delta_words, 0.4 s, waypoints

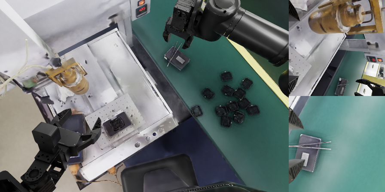R 127 650 387, 3 100 6, 90 0 -44, 57. L -186 598 101, 26 54 80, 96 -3 -29, 94. Camera 754, 0 97 25, 100 0 0

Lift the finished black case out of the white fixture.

R open 1 L right 25 down 12 away 33 tipaway 4 cw 9 tipright 5
